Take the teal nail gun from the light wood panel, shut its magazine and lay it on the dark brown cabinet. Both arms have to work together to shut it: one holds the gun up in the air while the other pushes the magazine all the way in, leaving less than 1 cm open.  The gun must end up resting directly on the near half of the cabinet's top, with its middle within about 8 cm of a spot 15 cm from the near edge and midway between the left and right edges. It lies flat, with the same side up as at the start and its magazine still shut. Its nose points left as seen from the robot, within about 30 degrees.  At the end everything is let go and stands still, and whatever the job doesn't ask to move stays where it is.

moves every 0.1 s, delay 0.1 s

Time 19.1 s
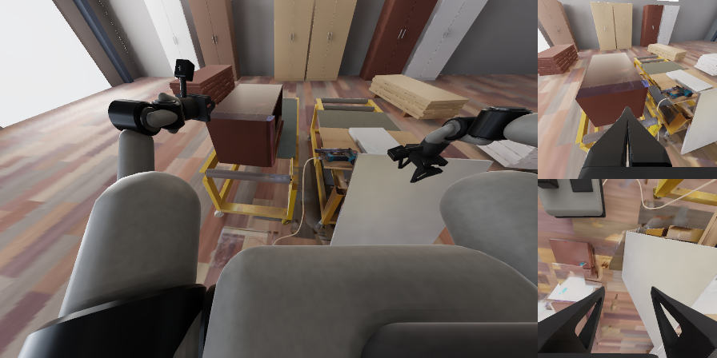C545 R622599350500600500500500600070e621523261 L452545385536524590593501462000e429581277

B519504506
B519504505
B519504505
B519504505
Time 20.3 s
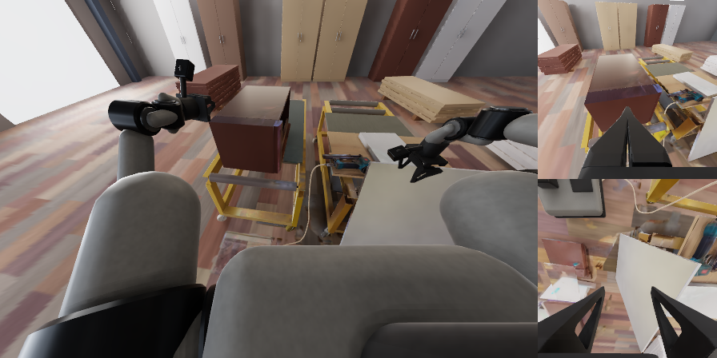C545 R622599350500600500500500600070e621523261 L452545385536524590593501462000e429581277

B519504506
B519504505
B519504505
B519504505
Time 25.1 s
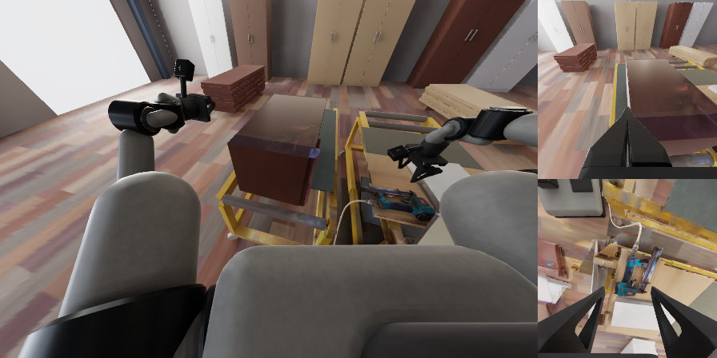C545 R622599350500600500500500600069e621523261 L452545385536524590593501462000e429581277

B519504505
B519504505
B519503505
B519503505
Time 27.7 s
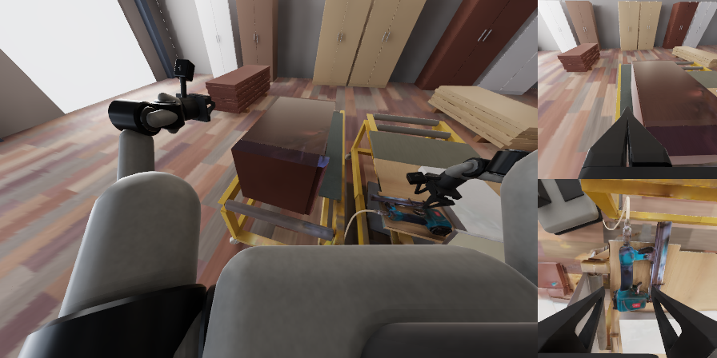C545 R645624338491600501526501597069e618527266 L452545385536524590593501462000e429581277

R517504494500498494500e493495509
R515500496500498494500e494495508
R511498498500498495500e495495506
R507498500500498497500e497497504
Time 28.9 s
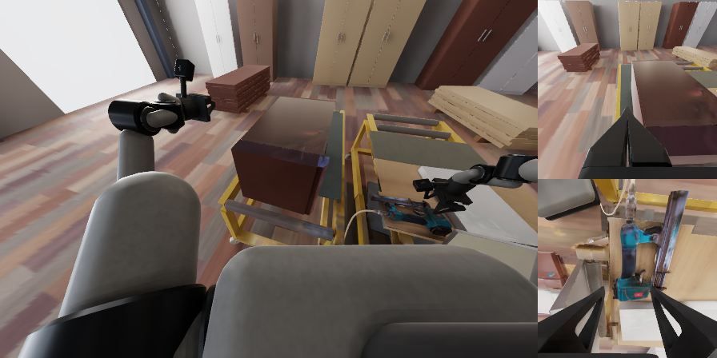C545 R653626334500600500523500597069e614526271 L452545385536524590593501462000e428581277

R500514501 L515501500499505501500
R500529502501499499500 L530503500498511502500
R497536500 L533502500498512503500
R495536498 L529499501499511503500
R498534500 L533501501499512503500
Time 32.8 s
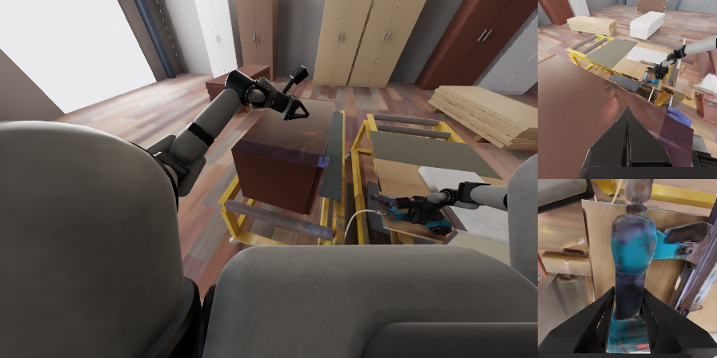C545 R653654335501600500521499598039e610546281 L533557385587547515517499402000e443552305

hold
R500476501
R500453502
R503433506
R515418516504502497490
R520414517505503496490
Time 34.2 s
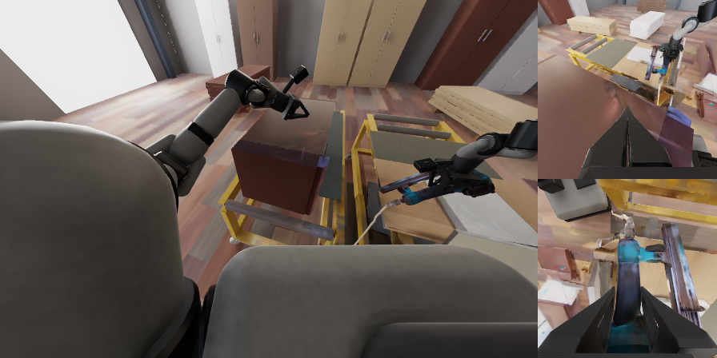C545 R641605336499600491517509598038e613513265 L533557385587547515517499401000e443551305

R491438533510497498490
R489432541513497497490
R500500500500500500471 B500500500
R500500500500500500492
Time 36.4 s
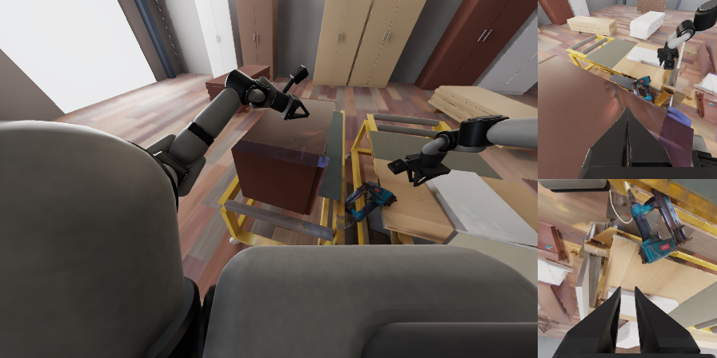C545 R630608346519598493498508600020e611514270 L533557385587547515517499401000e443551305

R482530510500489490512
R482529508499490492507
R478531508499489492512
R481531511500488490511
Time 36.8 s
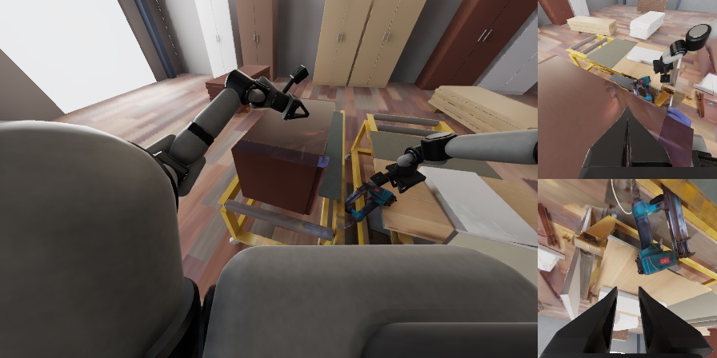C545 R625619349532594494487510599034e608519277 L533557385587547515517499401000e443551305

R481529508499490492507
R480531508499490493512
R485529509500490491512
R487528506499491491507
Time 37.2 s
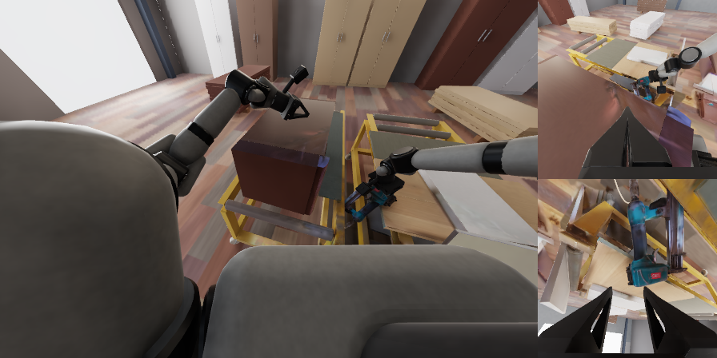C545 R619629352545589499476514596050e605525284 L533557385587547515517499401000e443551305

R487519504499494496500
R490514505500495497511
R494513504500495496511
R495515502499495496507
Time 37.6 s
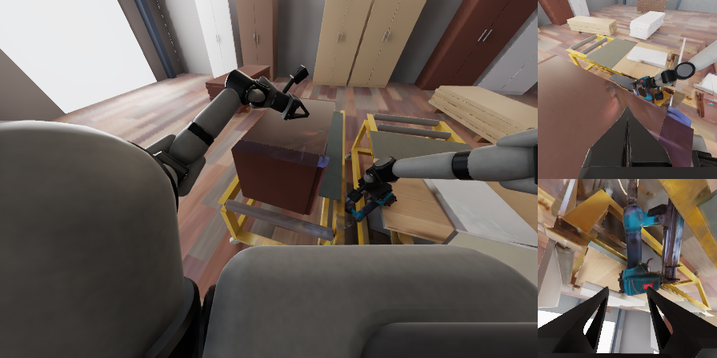C545 R615636354552586502469516594060e602531289 L533557385587547515517499401000e443551305

R491515501499495497500
R493511502500496497500
R495509501500497497500
R496509501500497498500
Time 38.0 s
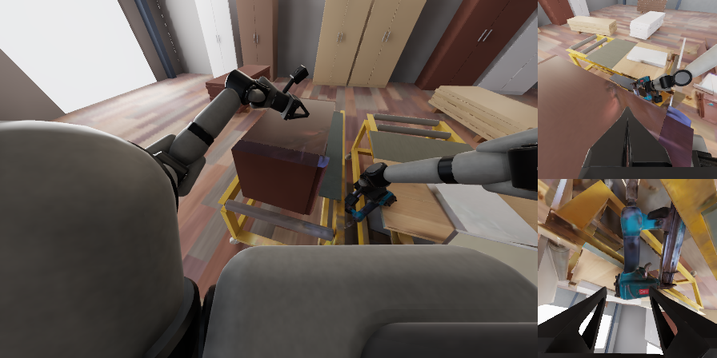C545 R613640355556583504465519592064e600534291 L533557385587547515517499401000e443551305

R495509501500497498500
R495509501500497498500
R496507500
R497505500
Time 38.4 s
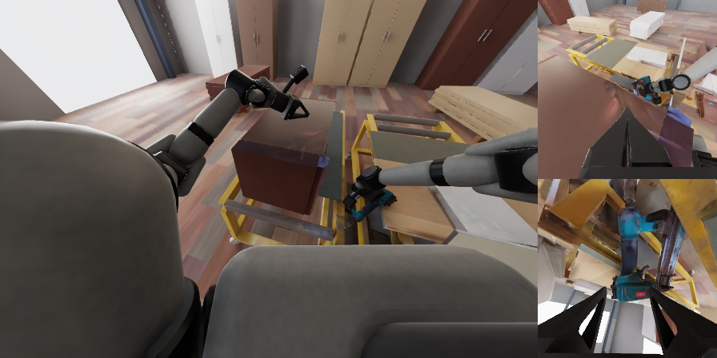C545 R612643356558581506463520591064e598536292 L533557385587547515517499401000e443551305

R499502500
R499502499
R498502499
R498502500
R499502499
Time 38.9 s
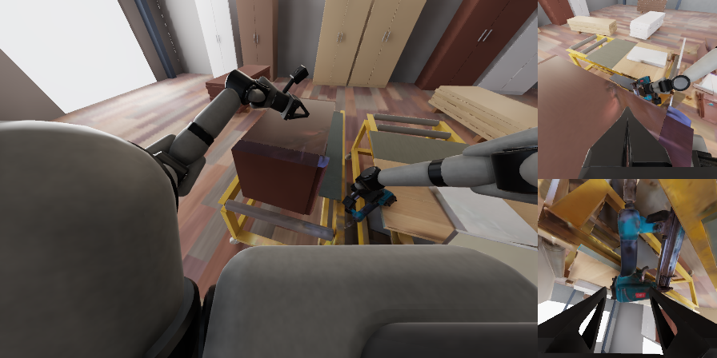C545 R612643356558581506463520591064e598537292 L533557385587547515517499401000e443551305

R499501499
hold
hold
R502507500
R504515500499499501500
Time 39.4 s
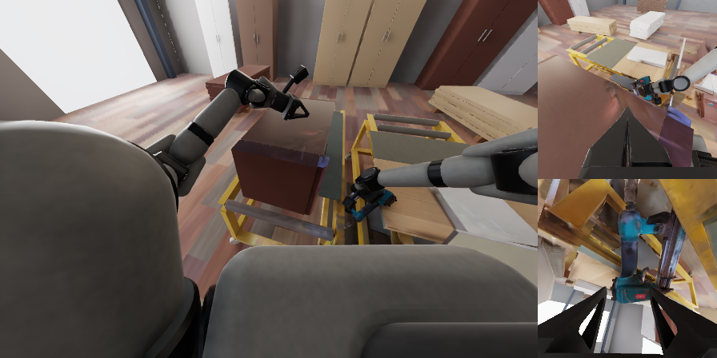C545 R612644356558581506463520591064e598537293 L533557385587547515517499401000e443551305

R505520500499499503500
R505519501499499503500
R505516501499499502496
R503515500
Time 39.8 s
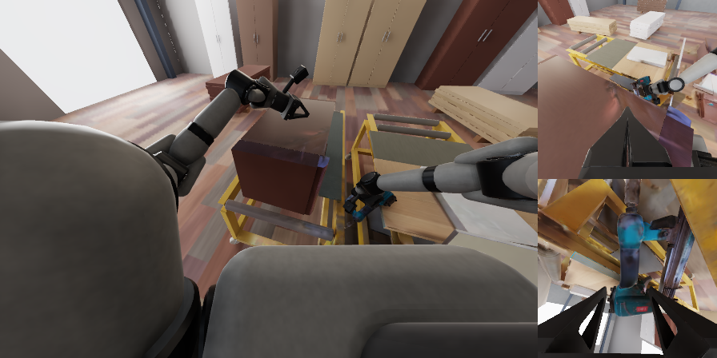C545 R615651355557582505462521590063e597542293 L533557385587547515517499401000e443551305

R501512501500499502500
R500506502
R500504502
R501505502500499501500
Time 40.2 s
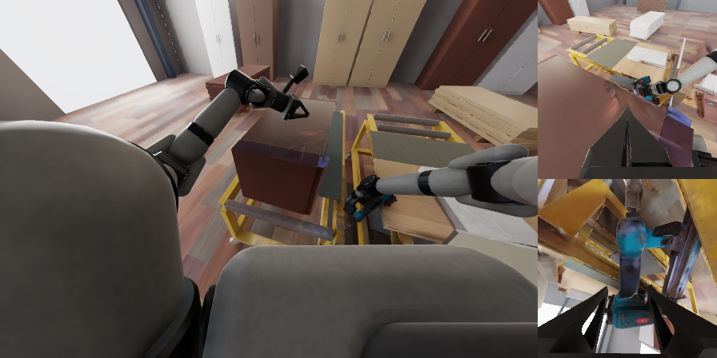C545 R616655355556583505461521590060e596545294 L533557385587547515517499401000e443551305

R501507501
R502508501499499502500
R501507502
R500504502
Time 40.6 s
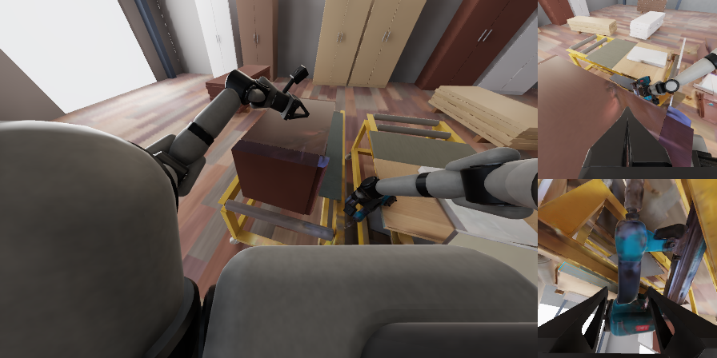C545 R617658355555584505460521589060e596547294 L533557385587547515517499401000e443551305

R498502501
hold
R500499502
R500499502
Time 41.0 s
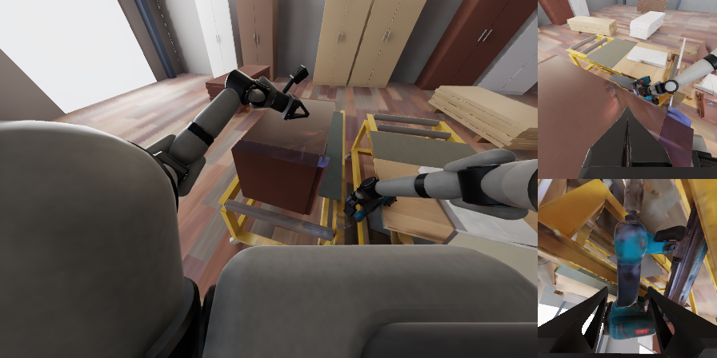C545 R617658355554584505460521589060e595548294 L533557385587547515517499401000e443551305

hold
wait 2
R503504501
R505507501
R506509500
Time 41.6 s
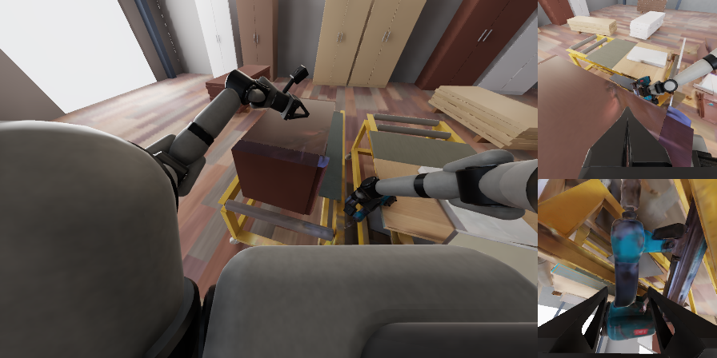C545 R618659356554584506459520589060e595548294 L533557385587547515517499401000e443551305

R502506499
R501505500
R502505501
R504506500500500501500
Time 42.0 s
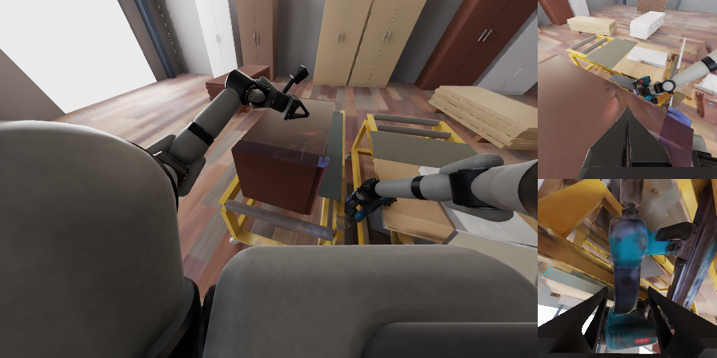C545 R620662356554584506459520589060e594551295 L533557385587547515517499401000e443551305

R504506500
R503505500
R501503500500500500460
R499501499500500500460
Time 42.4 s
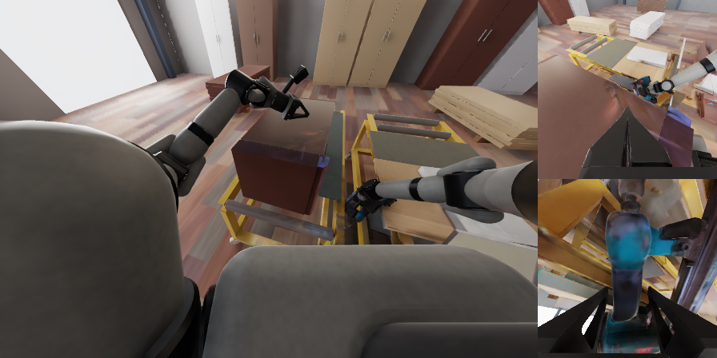C545 R621664356553584505459520589053e593553295 L533557385587547515517499401000e443551305

R499500500500500500460
R498499501501500501462
R498499501501500501462
R499499501501500500462
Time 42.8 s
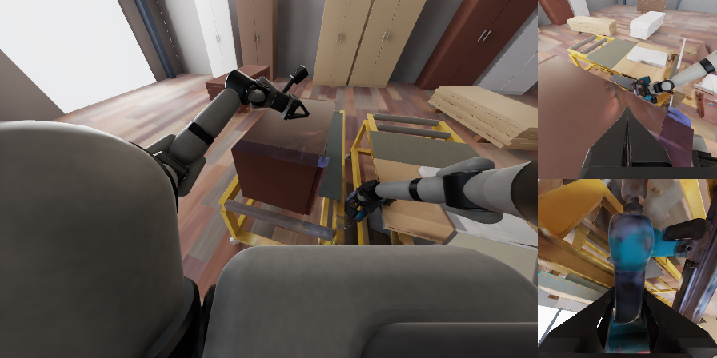C545 R621664356554584505460520589039e593553295 L533557385587547515517499401000e443551305

R497500502
R498500501
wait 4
R503494503501499498490
R507489506502498495490
R510485508503498493490
R514481511504499492490
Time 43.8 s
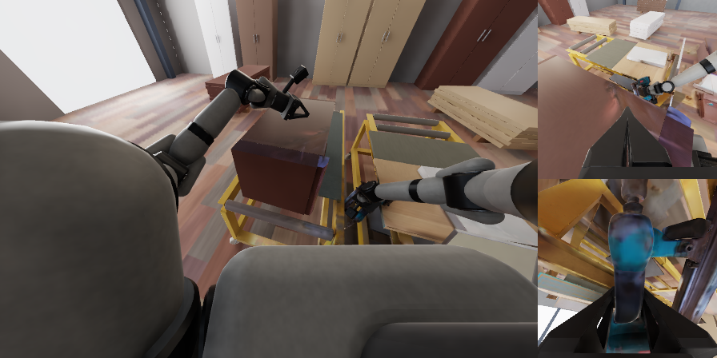C545 R621664356555583508457520588039e593553295 L533557385587547515517499401000e443551305

R517477514504500491490
R521473515505500490490
R526469515505501492490
R530467515504502494490
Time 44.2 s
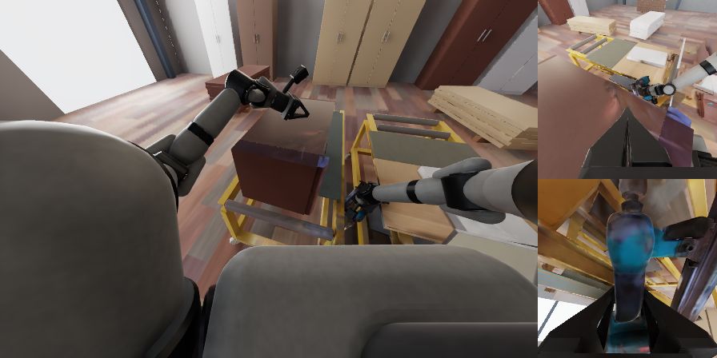C545 R621663357559580512456520587039e593552295 L533557385587547515517499401000e443551305

R534465513503502495490
R534465512503502496490
R534465510503502496490
R531466510503502497490
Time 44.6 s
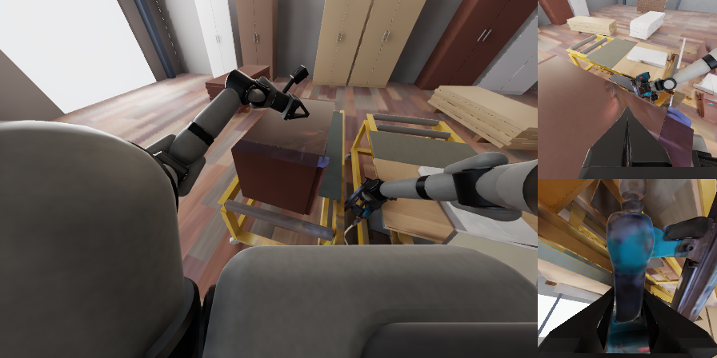C545 R628657358561578512456521587039e595548294 L533557385587547515517499401000e443551305

R527459508502503500490
R524452507500504503490
R525443507500504504490
R525439507500505505490
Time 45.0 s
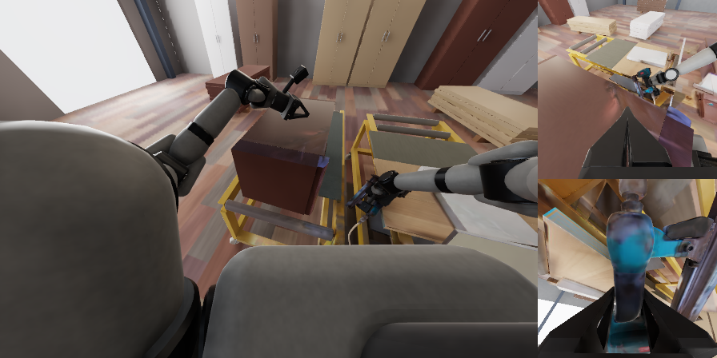C545 R632647357555583508455521587039e600540291 L533557385587547515517499401000e443551305

R522441505501507507490
R518446504502509509490
R511451504503511512490
R507453503503512513490
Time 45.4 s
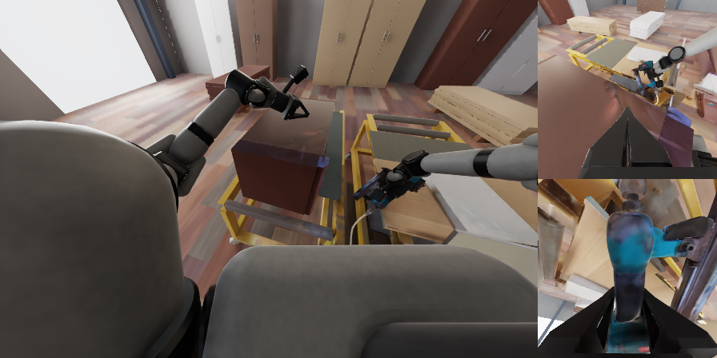C545 R635633355540592502460516590039e604530286 L533557385587547515517499401000e443551305

R505453503503511514490
R505453503503511514490
R505453503504511514490
R505454503504512514490
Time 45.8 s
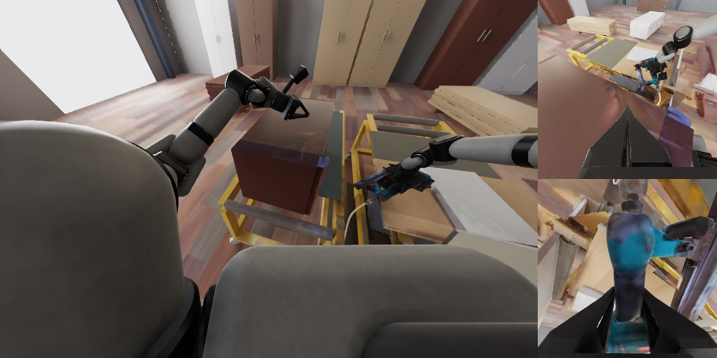C545 R632624354521598498468509594039e607524282 L533557385587547515517499401000e443551305

R505454502503512514490
R505453503503512515490
R507462506504508508490
R510470512506504502490
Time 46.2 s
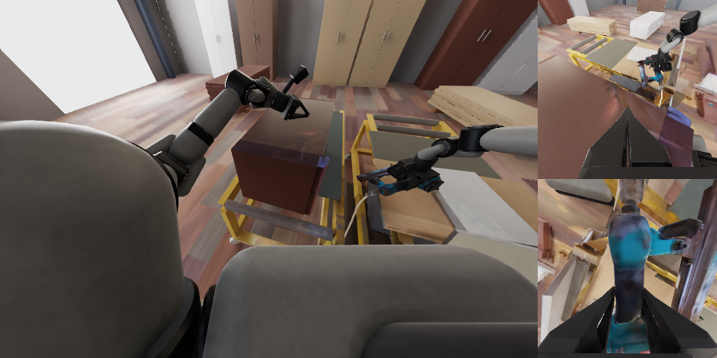C545 R630614350500600495480505598039e609521278 L533557385587547515517499401000e443551305

R507478511504502499490
R506480511504501500490
R506480511504501500490
R506480511504502499490
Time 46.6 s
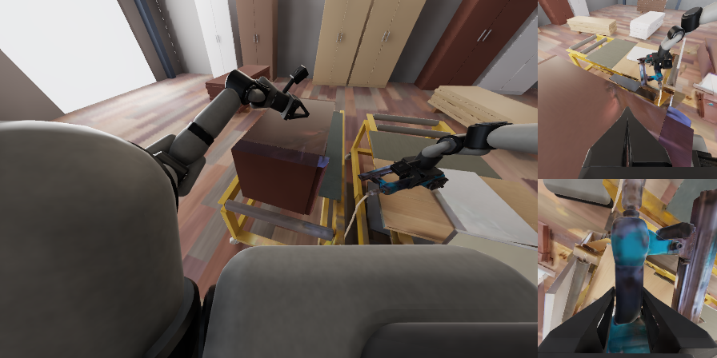C545 R631613351499600495481504598039e609520277 L533557385587547515517499401000e443551305

R505482509504502499490
R503486507503501500490
R502491505
R499496503
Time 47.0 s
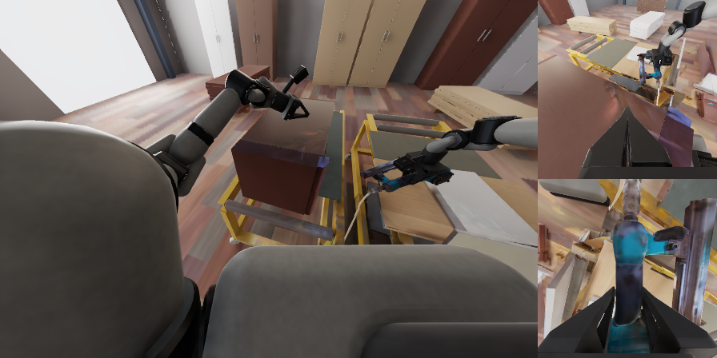C545 R632609353500600498483502598039e609519277 L533557385587547515517499401000e443551305

R499498501
R500498501
hold
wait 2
R501512495500504500490
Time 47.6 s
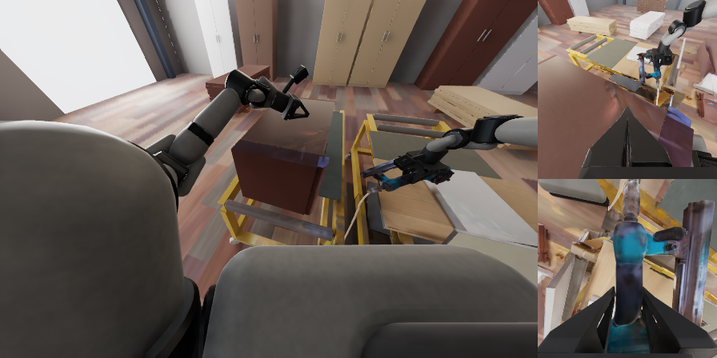C545 R632608353500600499483501599039e609519277 L533557385587547515517499401000e443551305

R503526489501509500490
R503534485500511500490
R503536480497509500490
R502532481497507499490
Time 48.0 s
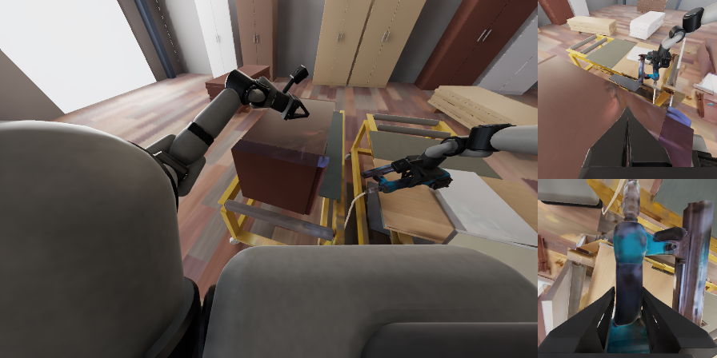C545 R633614352499600502494498600039e610520276 L533557385587547515517499401000e443551305

R500522486498503499490
R500520487497502500490
R501520487498503500490
R501522486497503500490
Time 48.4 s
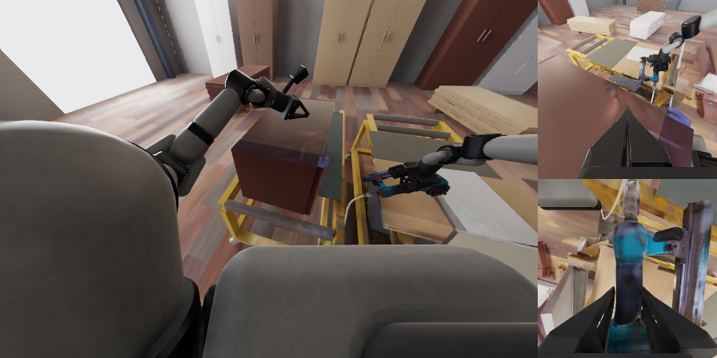C545 R633619350499600502500498600039e610522276 L533557385587547515517499401000e443551305

R502521485497503499490
R500520486497502499490
R501519486497502499490
R499519486497502500490
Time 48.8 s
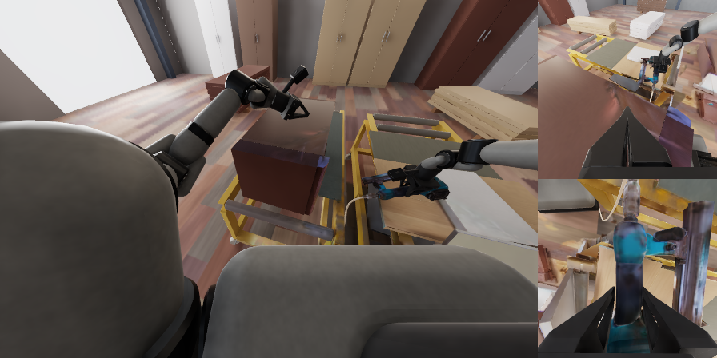C545 R634623349500600503505497600039e611523276 L533557385587547515517499401000e443551305

R499519485497502500490
R499517486497501500490
R499514487496500500490
R501512488497499499490
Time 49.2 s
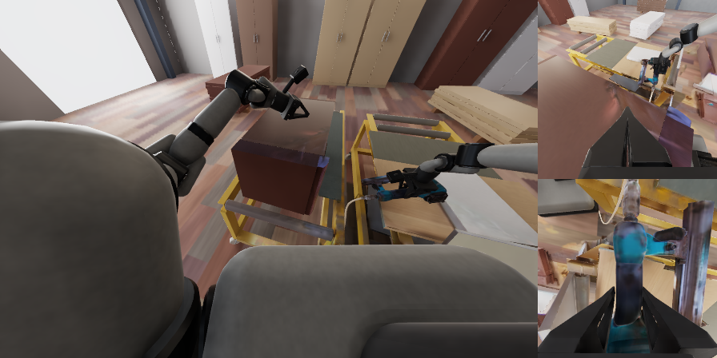C545 R634625348499600503508497600039e611524276 L533557385587547515517499401000e443551305

R500512489497499499490
R500512489497499499490
R500511489497499499490
R500509490497499499490
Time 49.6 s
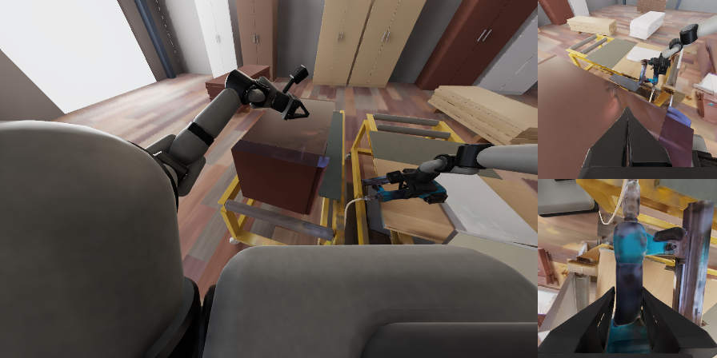C545 R634626347499600502508498600039e611524276 L533557385587547515517499401000e443551305

R500505494
R501501498
hold
B497496504
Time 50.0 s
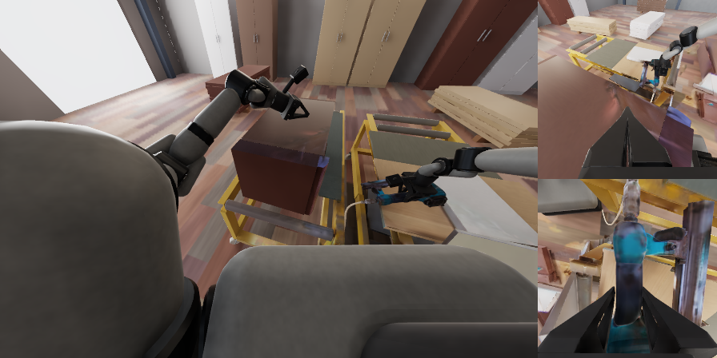C545 R634628345500600500507500600039e611525276 L533557385587547515517499401000e443551305

B495492508
B493488511
B491485513
B490484513
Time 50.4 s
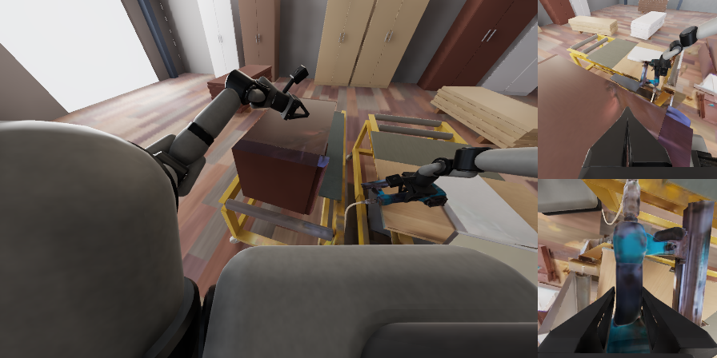C545 R634628345500600500507500600039e611525276 L533557385587547515517499401000e443551305

B489484513
B489484513
B489484513
B489484513
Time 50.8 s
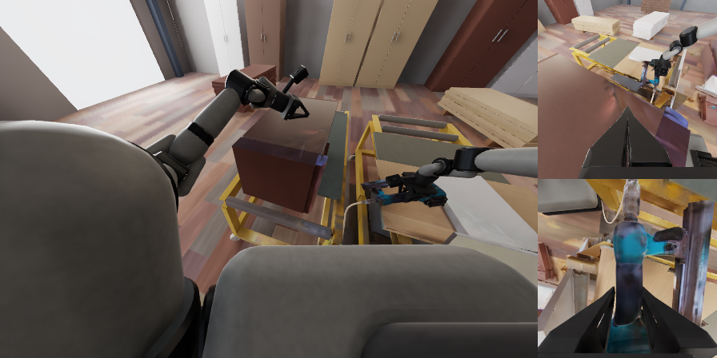C545 R634628345500600500507500600039e611525276 L533557385587547515517499401000e443551306

B490484513
B490484513
B490484513
B489484513
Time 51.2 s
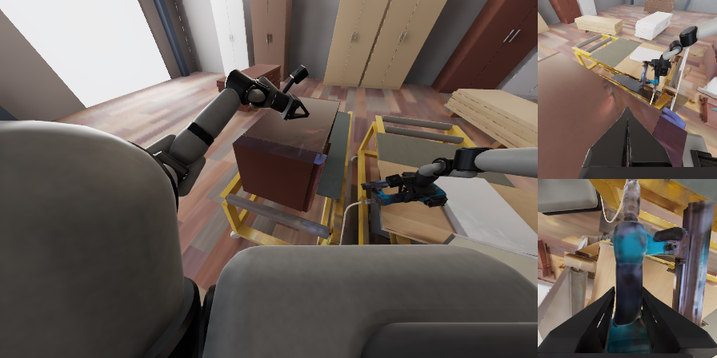C545 R634628345500600500507500600039e611525276 L533557385587547515517499401000e443551305

B489484513
B489484513
B489484513
B490484513
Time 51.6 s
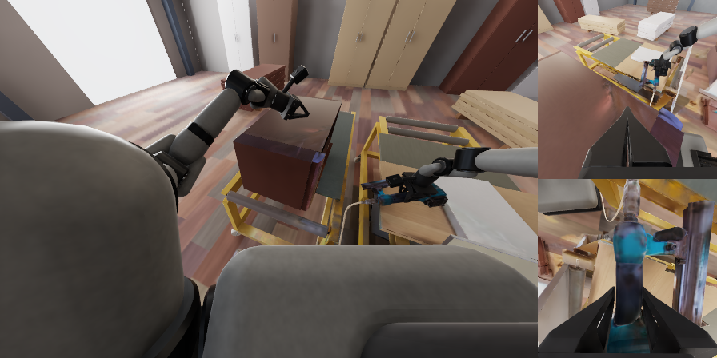C545 R634628345500600500507500600039e611525276 L533557385587547515517499401000e443551305

B490484513
B490484513
B489484513
B489484513
